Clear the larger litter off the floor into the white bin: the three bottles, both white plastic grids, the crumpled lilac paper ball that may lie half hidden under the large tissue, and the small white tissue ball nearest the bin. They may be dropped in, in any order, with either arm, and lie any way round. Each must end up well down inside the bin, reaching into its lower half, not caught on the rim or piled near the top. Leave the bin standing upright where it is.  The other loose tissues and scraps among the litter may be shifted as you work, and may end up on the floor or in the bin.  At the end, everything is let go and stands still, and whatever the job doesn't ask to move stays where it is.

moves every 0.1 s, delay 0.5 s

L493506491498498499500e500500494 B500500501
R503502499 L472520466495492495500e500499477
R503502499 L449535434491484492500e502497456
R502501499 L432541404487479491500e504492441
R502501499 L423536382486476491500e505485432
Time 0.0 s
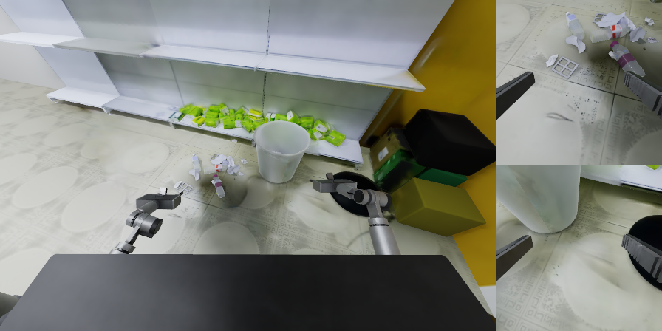C549 R600679381499568573600499502093e606636254 L401690368497567575600504501092e400638235 E500548

R502501499 L422523371487475494500e505477429
L428507372488477497500e505471434
L439494386490480500500e505469444
L455487412493486501500e504473458
L474489448496492501500e502482475
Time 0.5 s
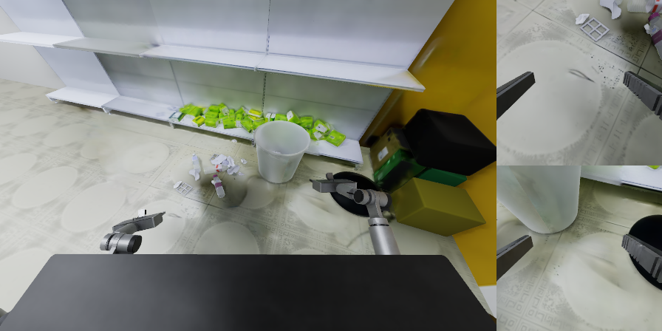C549 R600679381499568573600499502093e606636254 L372706328485580558594493533092e402634215 E500548

L490495482498497501500e500493491
L498498498
hold
hold
hold
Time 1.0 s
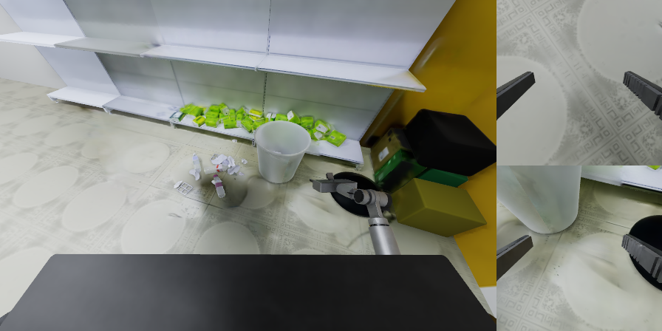C549 R600679381499568573600499502093e606636254 L343704274470588537578500562092e404622189 E500548

B504502495
B508504489
B512506485
B514507482
B514507481
B514507481
B514507480
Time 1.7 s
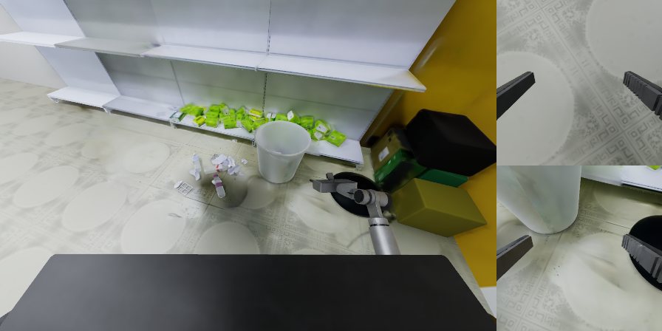C549 R601679381500568573600499501093e606636254 L343704275470588537579501562092e404621189 E500548

B514507480
B515508481
B515508481
B515508480
B514508481
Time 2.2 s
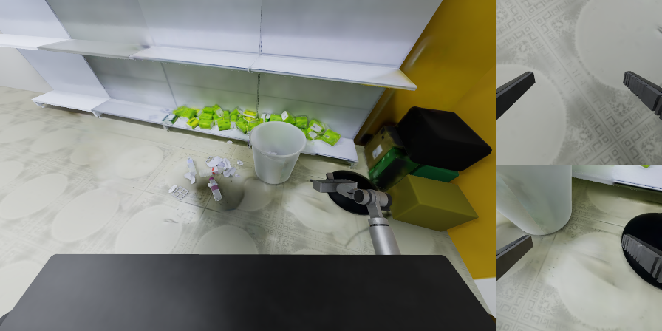C548 R599674379500568573600499500093e602632252 L340699276471588537579501561092e400617189 E500548

B514507480
B514507481
B514507481
B514507480
B514508481
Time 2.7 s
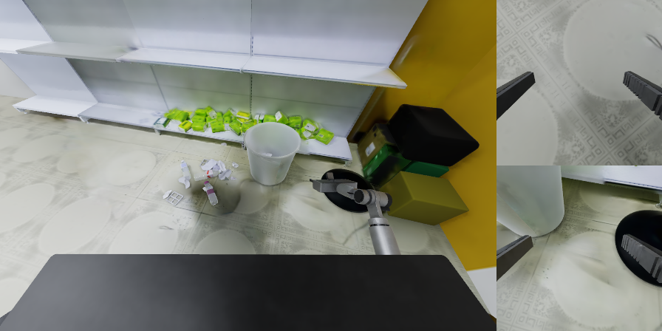C548 R598671377500568573600499500093e601629251 L338696275471588537579501561092e399614187 E500548

B515508480
B515508480
B515507481
B514507481
B514507481
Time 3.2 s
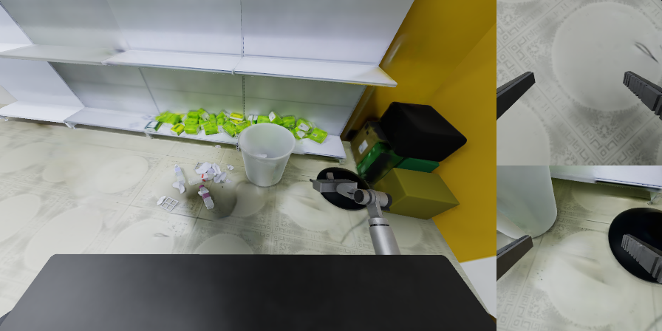C549 R599676378500568573600499501093e604633251 L341701273470588537579501562092e402618186 E500548

B514508481
B514508480
B514508481
B514507481
B514507481
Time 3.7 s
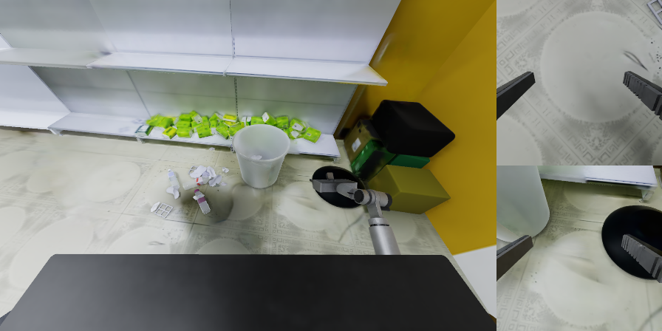C548 R601672380500568573600499501093e605630253 L342697275471588537579501561092e403615188 E500548

B514507481
B514508480
B515508480
B515508480
B515508480
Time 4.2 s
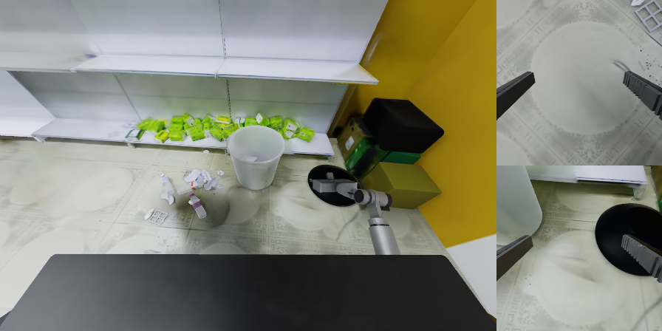C549 R600676378500568573600499500093e603633251 L340701275471588537579501561092e401618187 E500548

B514508481
B514507481
B514507481
B514507481
B514508481
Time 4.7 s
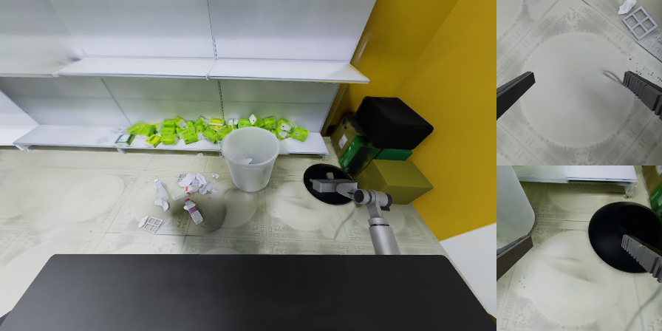C548 R600674384500568573600499501093e604631257 L341699280470588537579501562092e402616192 E500548

B514508481
B514508481
B514507480
B514507480
B514507480
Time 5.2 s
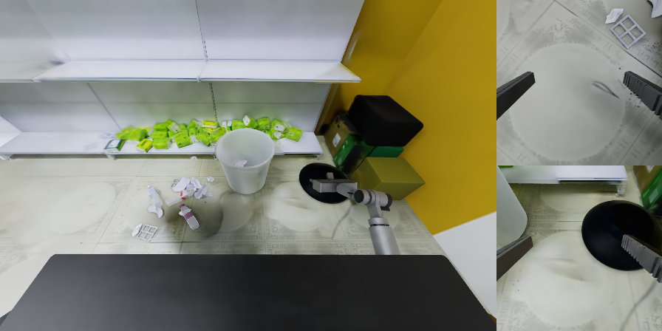C549 R600676379500568573600499501093e604633252 L341701275471588537579501561092e402618188 E500548

B514508481
B514508481
B514508481
B514508481
B514508481
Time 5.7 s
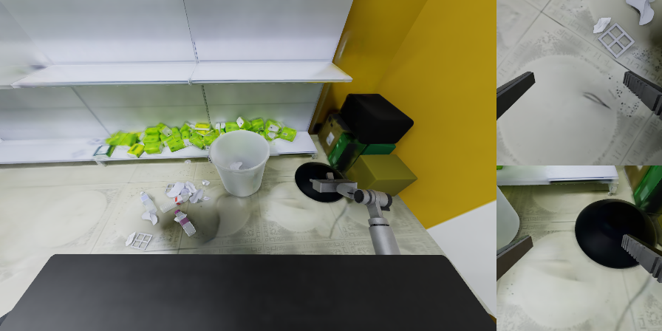C549 R599672380500568573600499501093e603630253 L340697275470588537579501562092e402615188 E500548

B514508481
B515507480
B515507480
B515507480
B514507481
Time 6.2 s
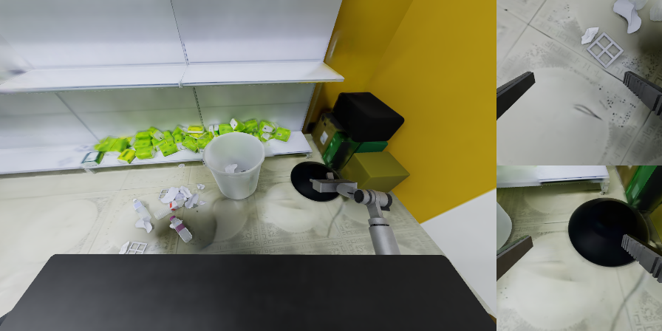C548 R598674381499568573600499502093e603631254 L340699273470588536578501563092e402616187 E500548

B514507481
B514507481
B514507481
B515507481
B515507480
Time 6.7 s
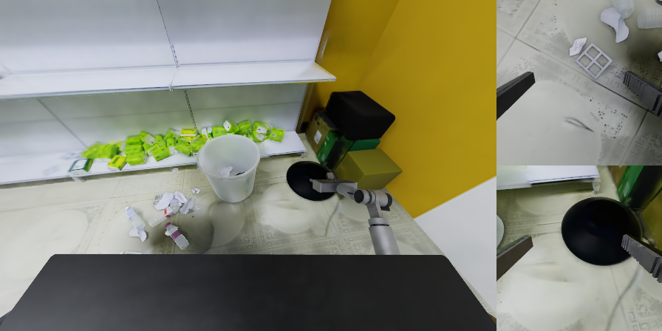C549 R599675376501568573600499500093e602632249 L339700275471588537579501561092e399617187 E500548

B515507480
B515507481
B514507481
B514507481
B514507481
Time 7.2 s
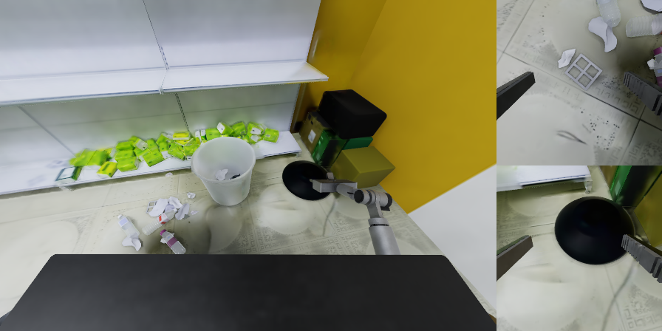C548 R600674380500568573600499501093e604632253 L341699274470588537579501562092e403617187 E500548

B515507480
B515506480
B515506481
B515506481
B514507481
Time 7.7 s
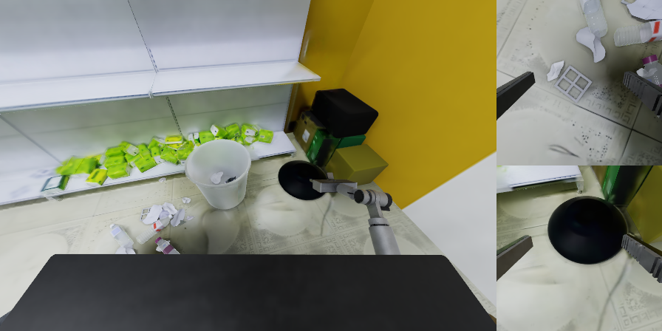C548 R597676385499568573600499502093e603633258 L340701277470588537578501562092e402618191 E500548

B514507481
B514507480
B515507480
B515507481
B515507481
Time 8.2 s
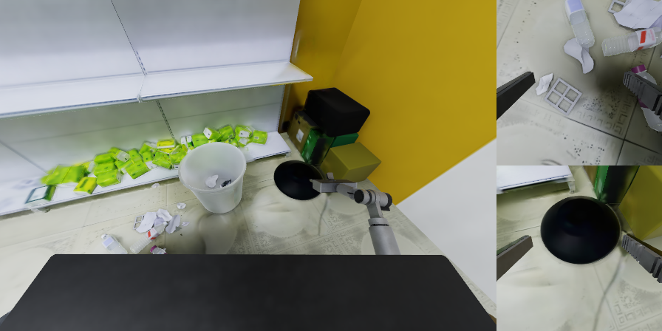C549 R602673376500568573600499501093e606631250 L343698272470588537579501562092e404616185 E500548

B515507481
B515507481
B515507481
B514507480
B514507480
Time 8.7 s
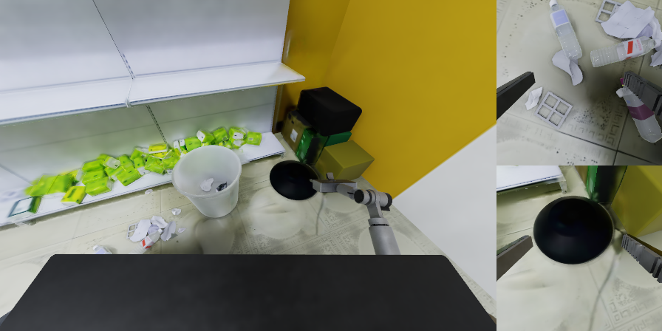C548 R598674381500568573600499501093e602632254 L339699277471588537579501561092e400617190 E500548

B510505486
B507503492
hold
hold
hold
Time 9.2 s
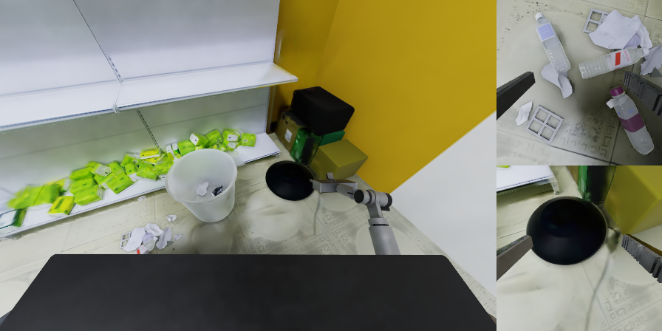C548 R600669380499568573600499502093e605627254 L342694274470588537578501562092e404612186 E500548

hold
hold
L502507497499502499500e496498499
L507525487494508496500e486496497
L511544472489514494500e474494497
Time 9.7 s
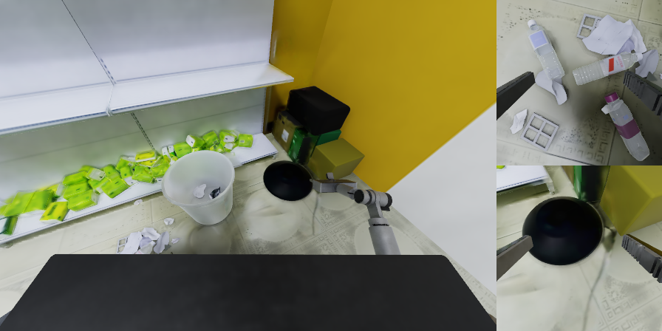C549 R600675377500568573600499501093e604633251 L341700272470588537579501562092e400617185 E500548

L511554456486517492500e466490496
L507556440483518491500e461487498
L498550430482517492500e458486500
L490539426483514494500e461485502
L483526431486511496500e466485503
L482516443489508497500e473488504
L487506467494505498500e484492503
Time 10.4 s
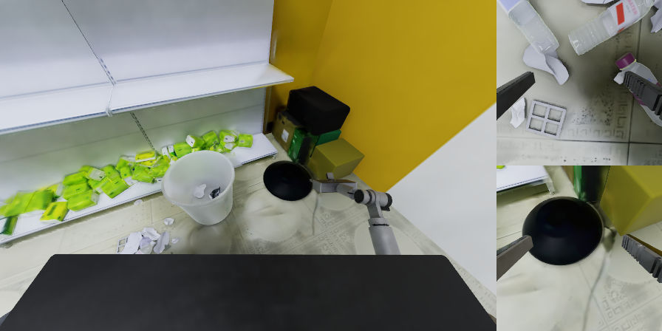C549 R600675377500568573600499501093e604633251 L346723254490597522592501538092e388613184 E500548

L495501489e494497501
L499500498
hold
hold
hold
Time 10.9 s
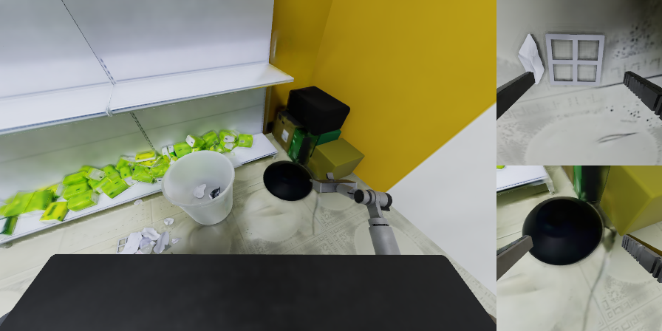C549 R600675377500568573600499501093e604633251 L339736222500600500598500519092e372607185 E500548

L501514498500500500460
L501526497500500500460
L501517500500499500460
L500515501500499500461
L500518501500500500474
L501516502500500500487
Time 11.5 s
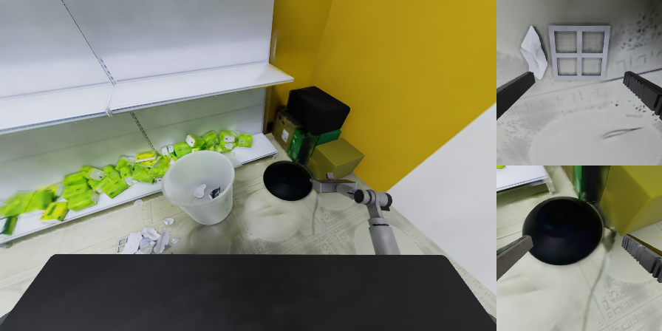C549 R600675377500568573600499501093e604633251 L338739221500600499598500519082e371608187 E500548

L500513502
L500510501
L500508501
L499507501
L500506501
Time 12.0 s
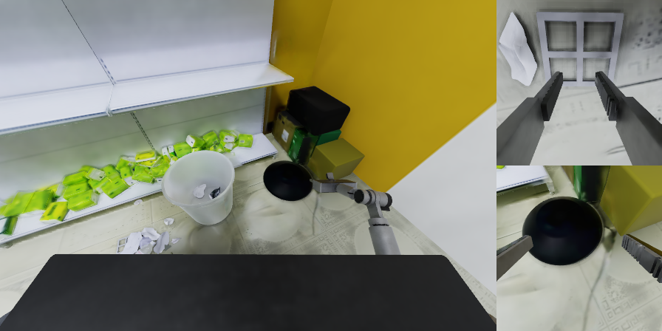C549 R600675377500568573600499501093e604633251 L339749221500600499598500519032e371613193 E500548

L500505500
L500504500
L500504500
L500505501
L500503501
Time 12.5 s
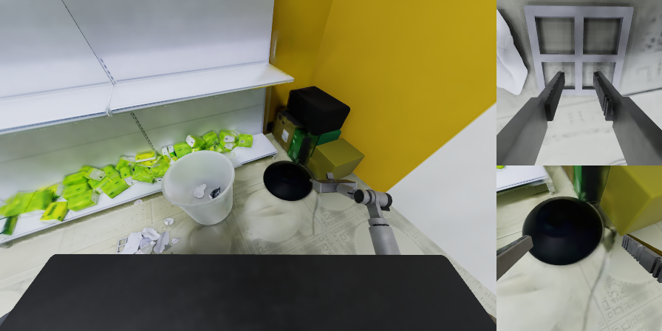C549 R600675377500568573600499501093e604633251 L339753221500600499598500520030e371616198 E500548

hold
hold
hold
hold
L500500499500500500470
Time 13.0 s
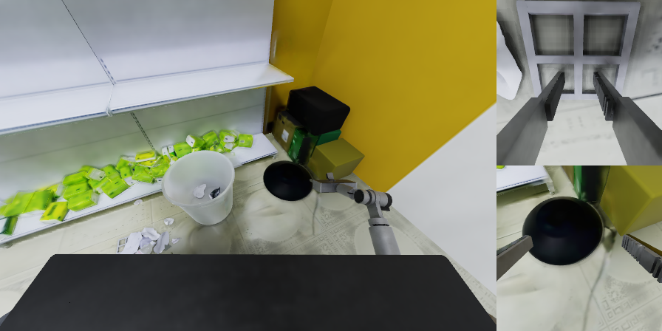C549 R600675377500568573600499501093e604633251 L339755221500600499598500520030e371617200 E500548

L500500500500500500470
L500500500500500500481
L500500500500500500493
L500500500500500500493
L500500500500500500493
L499496503e501499497
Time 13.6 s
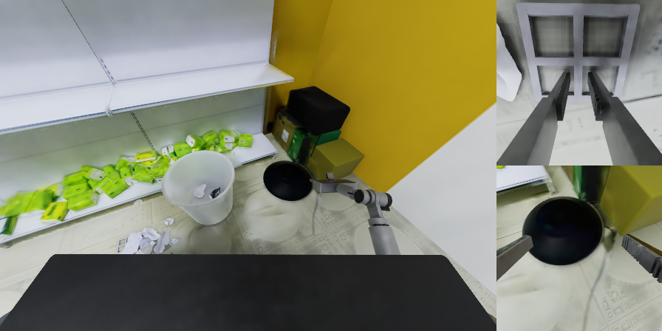C549 R600675377500568573600499501093e604633251 L339755221500600499598500520007e371617200 E500548

L496484511502498499493e504497491
L490469517503497499493e508495485
L481457516502497501493e511494482
L475451509500497503493e511493483
L475453502499497503493e509494485
L483469498499498503493e506496491
L494489498e503498496
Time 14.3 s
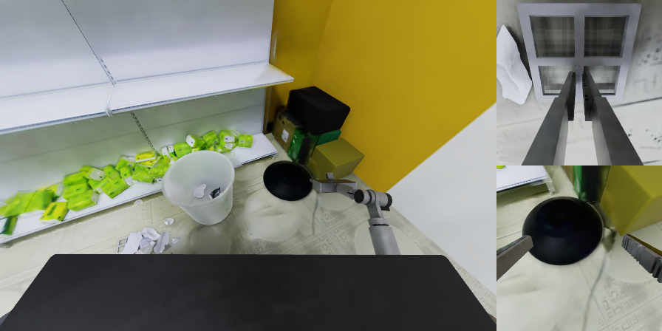C549 R600675377500568573600499501093e604633251 L337748226501600502598498522007e373616197 E500548

hold
hold
hold
hold
L501498523503502499493e495501505
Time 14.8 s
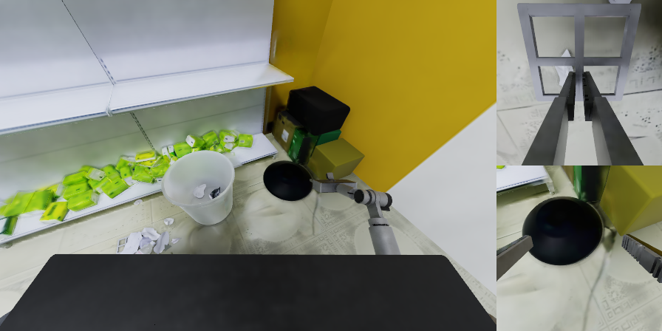C549 R600675377500568573600499501093e604633251 L327729228496600502597503526007e376614191 E500548

L506490583512507499493e485506519
L517471654523514498493e474510537
L514477605516510499493e482506526
L528457623519512498493e478504535
L526466595514510498493e482503528
L544434625521515497493e475499541
L540450592515512497493e481499531
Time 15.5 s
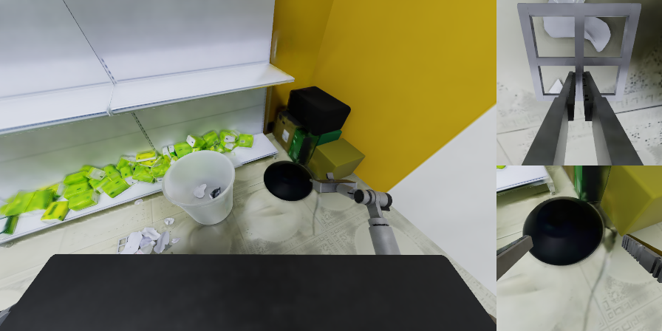C549 R600675377500568573600499501093e604633251 L331723268500598522599497513007e371615199 E500548

L558418606521516497493e475492542
L550439574515513496493e481493532
L567411577518517496493e476486542
L610374582522526494493e467473559
L567416547515517497493e480481537
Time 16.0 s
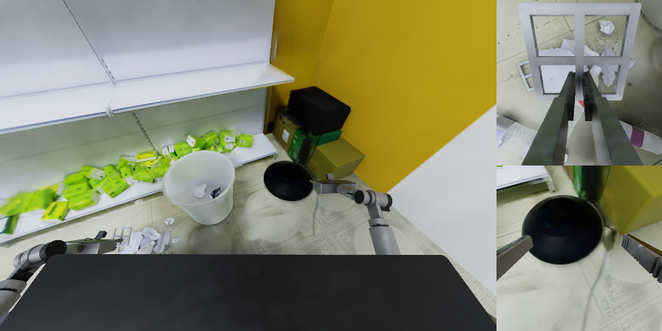C549 R600675377500569573600499501093e604633250 L349699321511587549599493491007e359615217 E500548

L559432519510515497493e483478530
L582415509511520496493e478468536
L569424499510518497493e482469530
L538459494505510499493e489480516
L512485497502503500493e496492505
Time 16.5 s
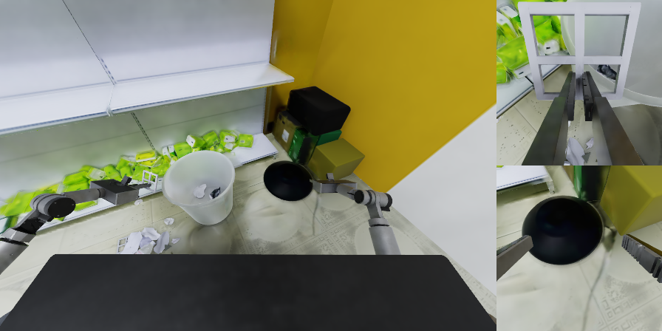C549 R601676376500569573600499501093e604633250 L389651360538565566589492456007e347607239 E500548

L501498500
hold
hold
hold
hold
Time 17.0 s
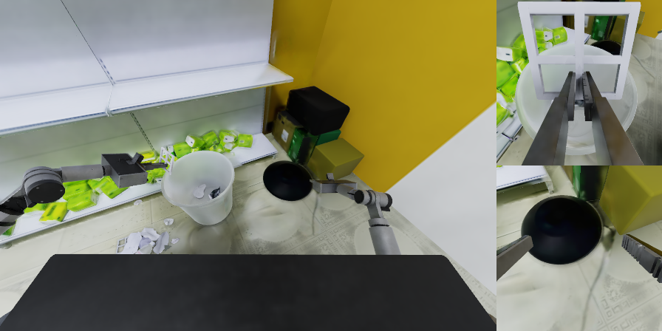C549 R600676377500569573600499501093e604633250 L417622359556555562576495435007e340597251 E500548

L496495501505496498540
L491489503509491496540
L490489502509489495540
L490490502509489495540
L490491502509490496540
L489489502509490496536
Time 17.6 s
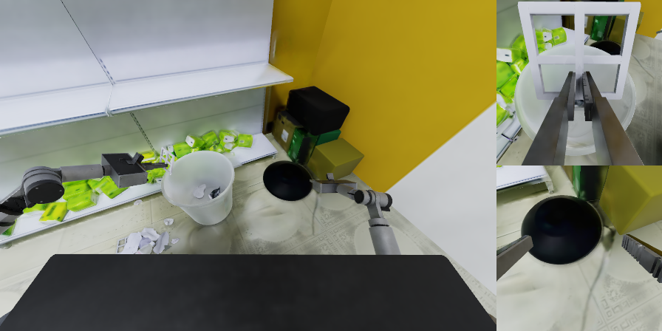C549 R600676377500569573600499501093e604633250 L415621360555552565578497437016e342599248 E500548

L494494501505494497523
L499499500501498499509
hold
hold
hold
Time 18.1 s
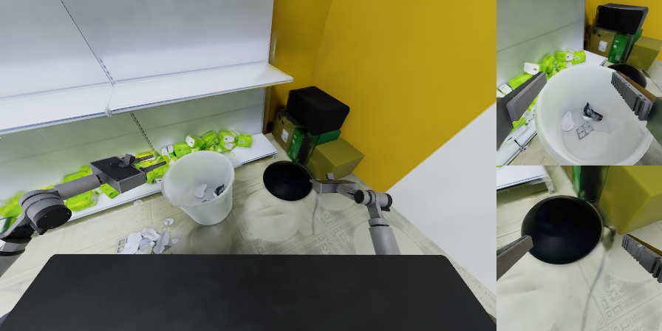C549 R600676377500569573600499501093e604633250 L410615362544535583589499454081e351612236 E500548

L493508501498497499500e503502498
L475529505493490496500e513510493
L453559505485481493500e527519488
L436589495478472489500e540526484
L431615475472465486500e551528479
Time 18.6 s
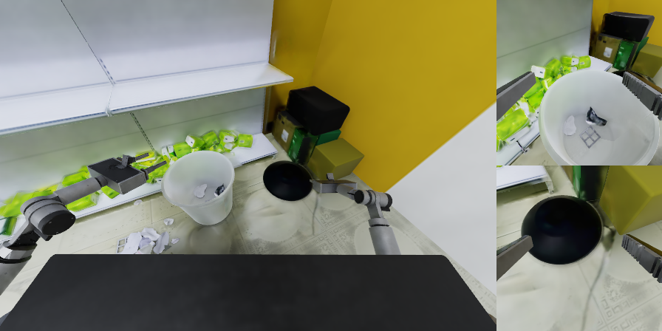C549 R600676377500569573600499501093e604633250 L409615361543534584589498455091e357617233 E500548

L438637447467462485500e560526478
L456647416464460484500e567521478
L483584444479477490500e540510487
L499577431478479491500e540506489
L509609385466468487500e559506485
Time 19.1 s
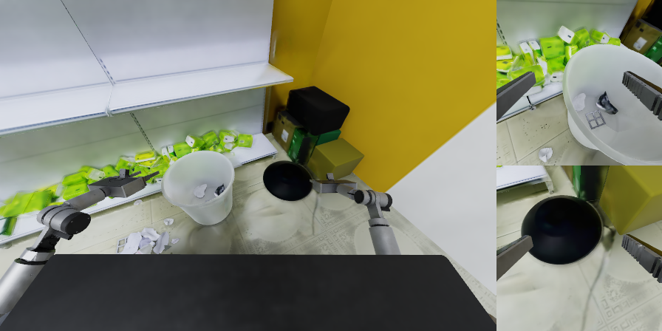C549 R600676377500569573600499501093e604633250 L382653359514557581597475501091e371625227 E500548

L515568422478481492500e538502489
L525550427481484494500e534499492
L539561397473478492500e545497491
L546549402475482492500e541495492
L530524445486490495500e524496496
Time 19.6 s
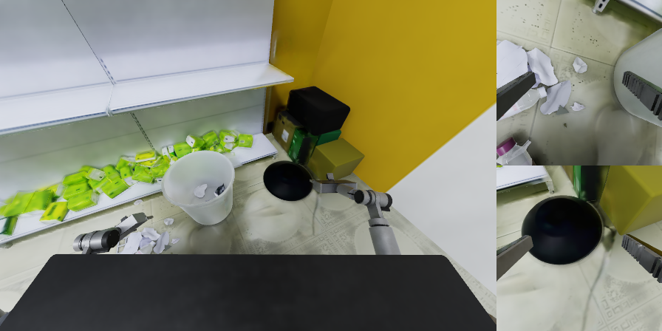C549 R600676377500569573600499501093e604633250 L372715313495593537568476569091e398632219 E500548

L511508480495496498500e508499499
L502501497
hold
hold
hold
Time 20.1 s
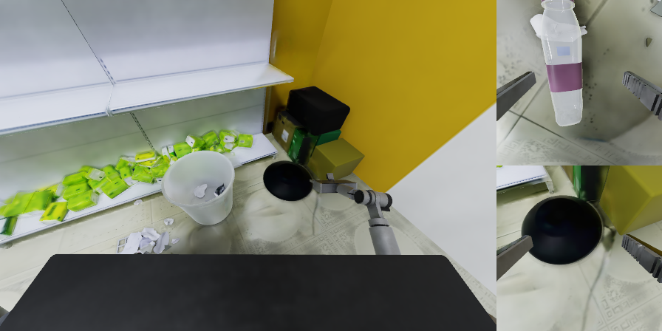C549 R600676377500569573600499501093e604633250 L389738271501600500544500590091e417632214 E500548

L499507500e498501502
L498524500e493503508
L497534498e490504511
L496527499e491503510
L497511500e496501504
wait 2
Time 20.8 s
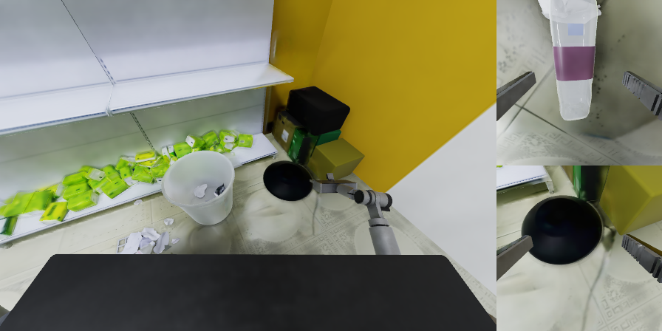C549 R600676377500569573600499501093e604633250 L389743270500600499543501590091e418632215 E500548

hold
hold
L500500500500499500460
L500500500500499500460
L501500500500500500460
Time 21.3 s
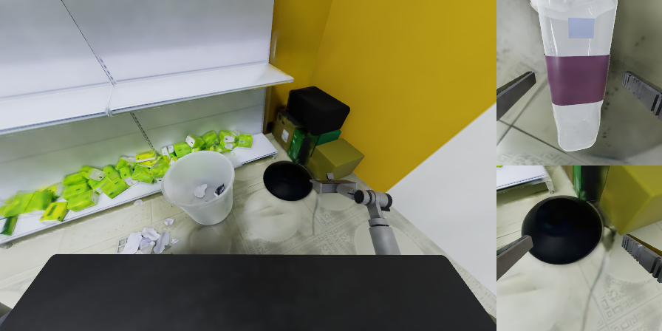C549 R600676377500569573600499501093e604633250 L388750270500600499543500590091e415633218 E500548

L500500500500500500460
L500500500500500500460
L500500500500500500460
L500500500500500500460
L500497501500499500460e500500499
L498490507501497498490e498500500
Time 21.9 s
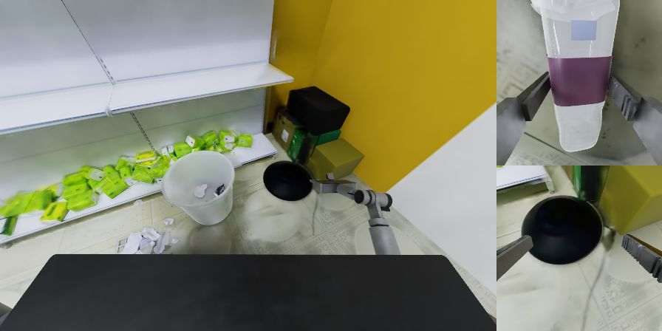C549 R600676377500569573600499501093e604633250 L387750270500600499542500591048e415633218 E500548

L497480514502496495490e494500500
L498469521504496492490e490501500
L501458528506496490490e488500500
L506448532507498488490e486500501
L512438534509502486490e484500502
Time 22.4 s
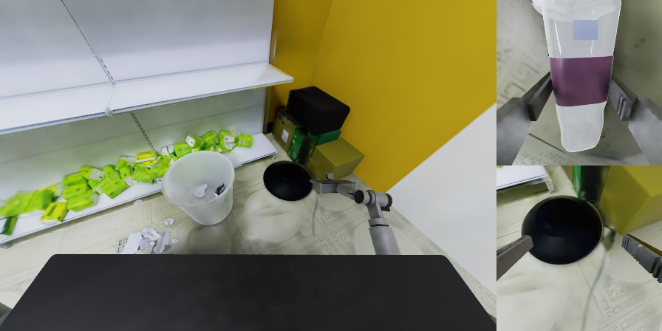C549 R600676377500569573600499501093e604633250 L388748271502600500540499592048e414633218 E500548

L517429532511507485490e483500501
L523424525511511486490e483500501
L525421517512515488490e483499501
L526424506512519490490e484499502
L526432497511520492490e485499502
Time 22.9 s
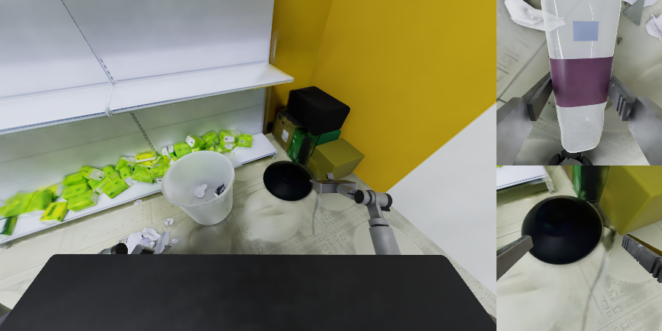C549 R600676377500569573600499501093e604633250 L391719288526596513535478591048e407633218 E500548

L523442489509520495490e487499502
L518455485507518498490e489499501
L513469486505514499490e492499501
L507483491503508500490e496499500
L502494497501503500490e498500500
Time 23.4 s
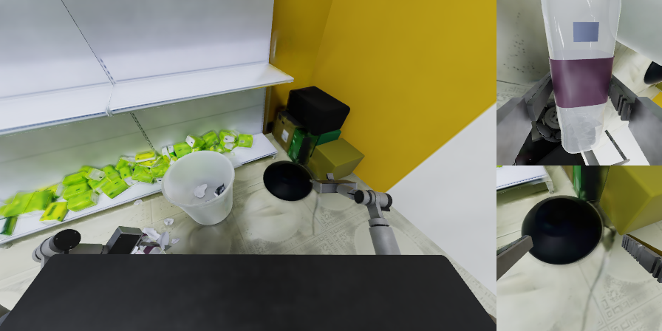C549 R600676377500569573600499501093e604633250 L404682293548585520551453572048e400633219 E500548

hold
hold
hold
hold
B503503500
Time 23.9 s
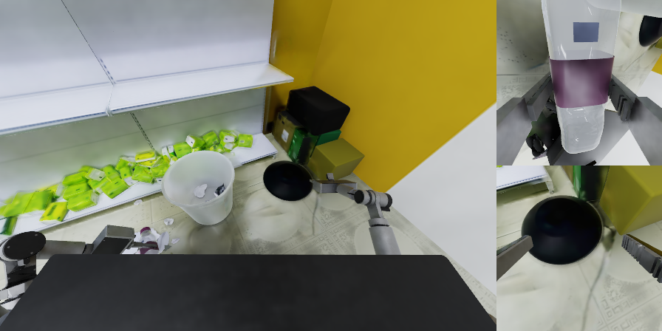C549 R600676377500569573600499501093e604633251 L409667288554582517564447556048e396632220 E500548

B506507500
B509510500
B511513500
B511513500
B512514500
B512513500
B512514500
B511514500
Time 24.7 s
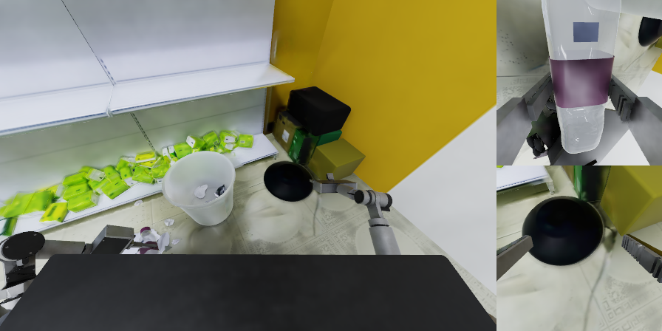C548 R600675381500569573600499501093e604632255 L409666292554582516564447555048e395631224 E500548

B511514500
B511513500
B511513500
B512513500
B512514500
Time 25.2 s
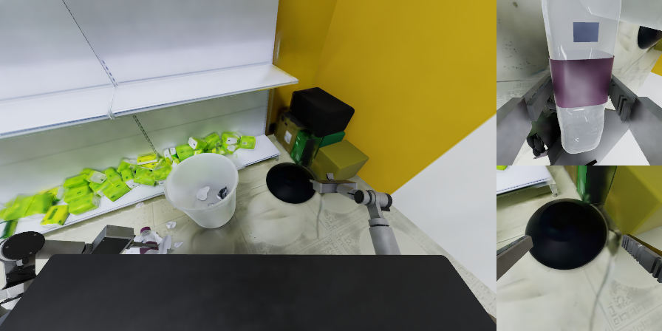C548 R599678379499569573600499502093e604635252 L409669288554582517564447556048e396634220 E500548

B512514500
B511514500
B511513500
B511513500
B511513500
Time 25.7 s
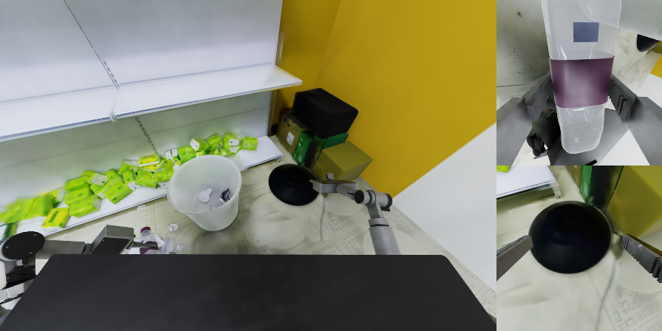C548 R599674385499569573600499502093e604631259 L409666295554582517564447556048e396631227 E500548

B512514500
B512514500
B512514500
B511513500
B511513500
